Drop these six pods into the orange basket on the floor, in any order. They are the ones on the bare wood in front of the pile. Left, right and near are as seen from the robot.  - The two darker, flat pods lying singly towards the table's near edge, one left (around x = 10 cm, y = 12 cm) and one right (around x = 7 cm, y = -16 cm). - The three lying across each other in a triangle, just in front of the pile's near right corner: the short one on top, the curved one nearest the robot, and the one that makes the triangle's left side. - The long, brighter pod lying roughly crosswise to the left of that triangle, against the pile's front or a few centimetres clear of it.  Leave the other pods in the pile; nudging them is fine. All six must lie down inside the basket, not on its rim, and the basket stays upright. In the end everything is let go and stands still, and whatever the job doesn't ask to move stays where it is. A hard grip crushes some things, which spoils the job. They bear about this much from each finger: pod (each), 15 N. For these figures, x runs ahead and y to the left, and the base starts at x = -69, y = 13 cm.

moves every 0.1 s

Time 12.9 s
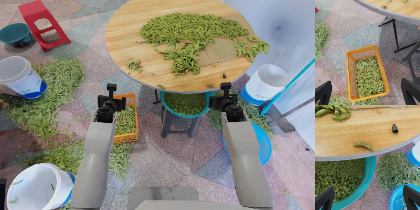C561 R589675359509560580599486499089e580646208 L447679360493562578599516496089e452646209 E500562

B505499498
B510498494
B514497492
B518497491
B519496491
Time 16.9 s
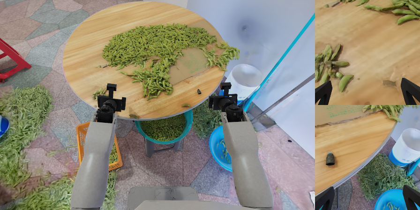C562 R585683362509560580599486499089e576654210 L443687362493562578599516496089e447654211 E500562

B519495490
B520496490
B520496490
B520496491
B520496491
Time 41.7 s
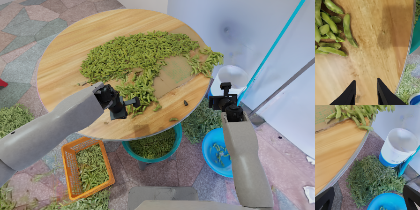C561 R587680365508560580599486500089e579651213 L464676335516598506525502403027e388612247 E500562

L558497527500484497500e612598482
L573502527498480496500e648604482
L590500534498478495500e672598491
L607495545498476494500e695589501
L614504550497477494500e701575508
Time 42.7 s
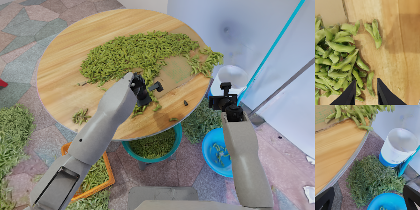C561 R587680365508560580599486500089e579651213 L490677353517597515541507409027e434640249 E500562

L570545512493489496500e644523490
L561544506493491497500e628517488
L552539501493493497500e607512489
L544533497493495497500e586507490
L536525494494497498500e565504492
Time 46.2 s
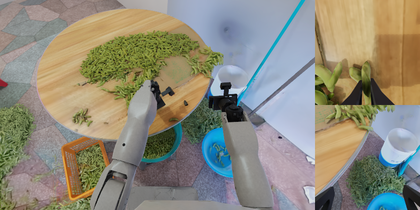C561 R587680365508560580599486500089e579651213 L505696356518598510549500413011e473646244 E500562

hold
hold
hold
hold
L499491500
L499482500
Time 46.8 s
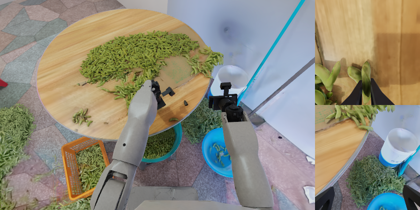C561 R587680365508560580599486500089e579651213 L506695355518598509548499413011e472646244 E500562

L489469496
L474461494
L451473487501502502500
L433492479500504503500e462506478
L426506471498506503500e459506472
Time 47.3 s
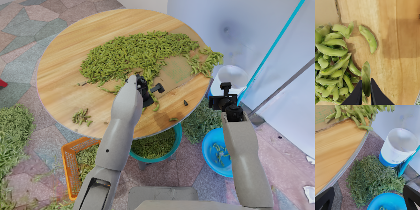C561 R587680365508560580599486500089e579651213 L487681349517598509544501410011e459647240 E500562

L431509468498506503500
L435506470498507503500
L434504472499507503500
L432504472499507503500e436490474
L431505471498507503500e429485474
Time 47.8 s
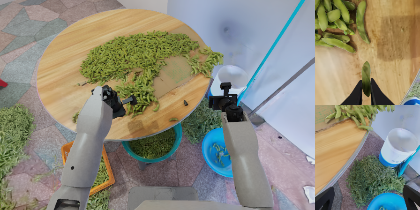C561 R587680365508560580599486500089e579651213 L456684336514599505535500406011e437647227 E500562

L425504469498509504500e426479472
L416503467499510505500e426475468
L410504464499510505500e427470465
L409503463499511505500e428465464
L409503463499511505500e432461464
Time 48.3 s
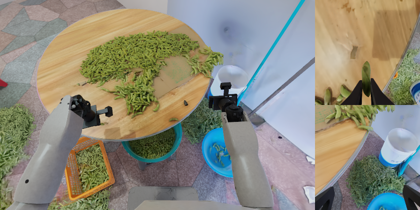C561 R587680365508560580599486500089e579651213 L426686324510599502522500402011e411637215 E500562

L410503462499511505500e436458465
L410503462498511505500e441456466
L411504462498510505500e447456468
L413505463498509505500e454457470
L419505464498508504500e463460474
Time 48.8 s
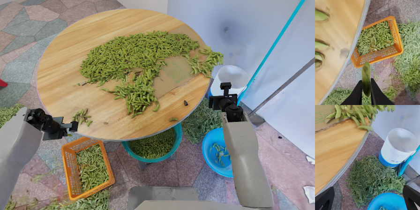C561 R587680365508560580599486500089e579651213 L388687310504600502506501400011e388621202 E500562

L428505466498507504500
L435504469498507503500
L442506470498505501500
L445506472499504501500
L461505480
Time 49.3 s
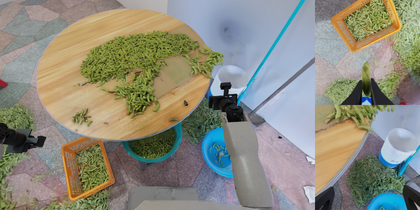C561 R587680365508560580599486500089e579651213 L356689297500600500497500400011e379609194 E500562

L476503486499501501500
L490500496e494492500
L498499500e495494501
hold
hold
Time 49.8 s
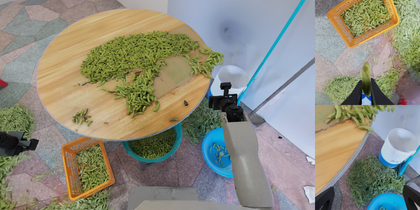C561 R587680365508560580599486500089e579651213 L351689295499600500496500400011e377606193 E500562

hold
hold
hold
hold
L500500499500500499524
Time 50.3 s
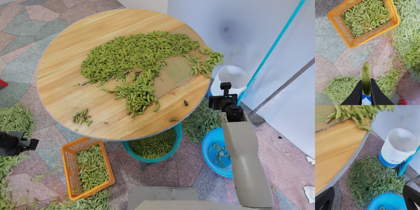C561 R587680365508560580599486500089e579651213 L352689295499600500496500400016e377606193 E500562

L500499499500500499524
L510499503500503500514
L519499508499506501500
L538497516500513501500
L551493524501518502500
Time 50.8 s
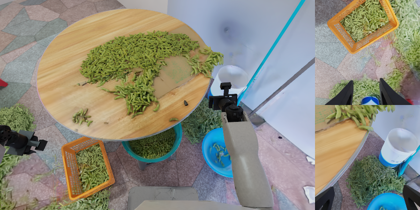C561 R587680365508560580599486500089e579651213 L363690297499600499484499401034e377606195 E500562

L560488531502523502500
L564487534502526502500
L564486536503529503500
L560485535504529503500e498502530
L536487525503518501500e498500522
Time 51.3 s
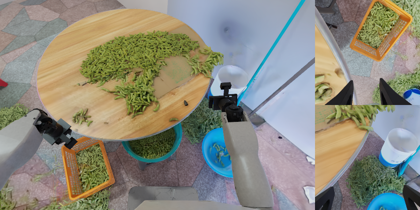C561 R587680365508560580599486500089e579651213 L396688309497600502441500419034e377608205 E500562

L532487525503518502500
L521491519502514502500
L538492522503519501500
L531494517502515500500
L544492523503522501500
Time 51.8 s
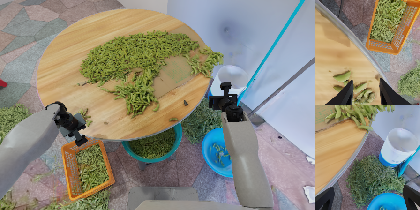C561 R587680365508560580599486500089e579651213 L410686317494600505420499440034e379611214 E500562

L557490528503530501500
L568488536505535501500
L576486539505536499500e515510548
L576486540505536500500e515505553
L578485541506539501500e515501560
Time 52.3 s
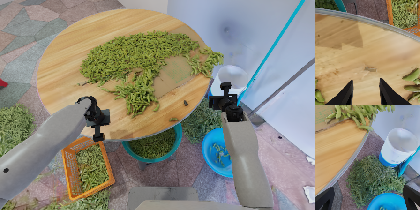C561 R587680365508560580599486500089e579651213 L439685326499599510401500485034e386617228 E500562

L585483546507542501500e512487577
L596481550507545500500e509468598
L606482552506548500500e514455615
L617482555506552500500e522443632
L629480561506551501500e537438644
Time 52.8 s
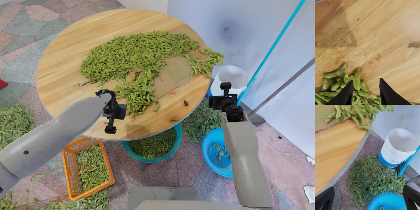C561 R587680365508560580599486500089e579651213 L458683335504599515401503512034e388614244 E500562

L642478567506552501500e552433656
L649488569506547502500e570440656
L655499572505542503500e586445656
L639508568505538504500e585446645
Re500501500 L623515563506534505500e582448634
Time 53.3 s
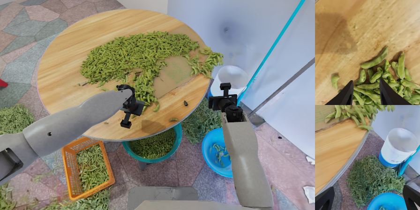C561 R587681365508560580599486500089e579651213 L480684342511598514405507530034e395611262 E500562

Re500503500 L605520559506530506500e576452621
L586524553506527506500e569455606
L568522547506523507500e560457590
L551519543507518507500e551461575
L536512539506514506500e541466559
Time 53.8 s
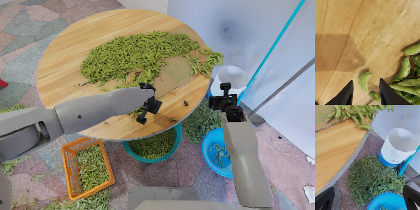C561 R587680365508560580599486500089e579651213 L499692348512598513411505546034e408605280 E500562

L524505533506510505500e530473544
L514499527505507503500e520481528
L507493520504503501500
L501494510
L497499503
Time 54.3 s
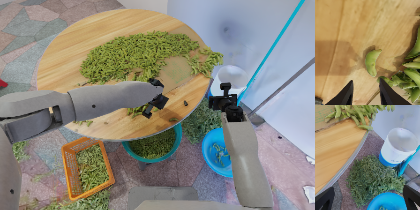C561 R587680365508560580599486500089e579651213 L505691356511598517415500553034e415599291 E500562

L497501501
L498501502
L499500502
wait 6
L499502500
hold
hold
L498507497
L497512495501501499500
L496514493501502499500
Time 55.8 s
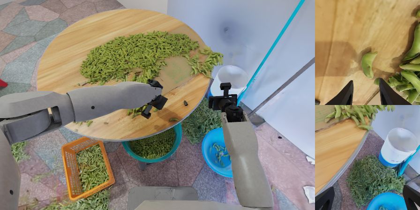C561 R587680365508560580599486500089e579651213 L504693356511598519416499554034e414599290 E500562

L496511493
L498509496
L501508499
L502509500
L501510500
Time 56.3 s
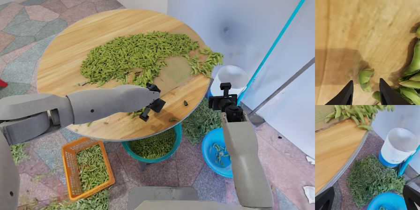C561 R587680365508560580599486500089e579651213 L502697355510598518416499554034e413600289 E500562

L502509499
L504509498
L503507498
L502505498
L502503498499500500481
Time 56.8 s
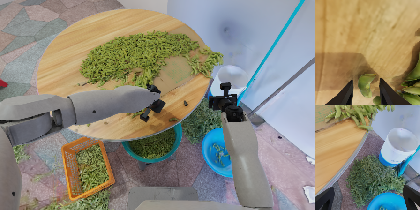C561 R587680365508560580599486500089e579651213 L502699355511598518416499554029e414601289 E500562

L502502499499500500481
L502502499500500500490
L501502499
L501502499
L501502499
L501502499
L501502499
L501502499
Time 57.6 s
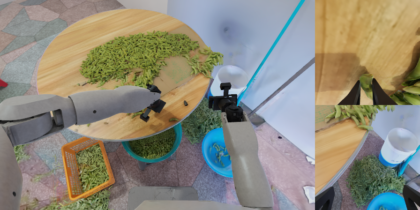C561 R587680365508560580599486500089e579651213 L502699355510598518416499554015e415601289 E500562

hold
L500502499
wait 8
L500492500
L500482500
L491465497500498500500
L480452498500495501500
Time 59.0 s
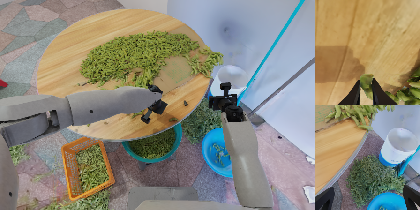C561 R587680365508560580599486500089e579651213 L503692349511598515415501553015e411599287 E500562

L453461492500490501500
L434478482500486502500
L420496470499482503500e443486457
L414505460497480503500e443487450
L413504460497477503500e445486446
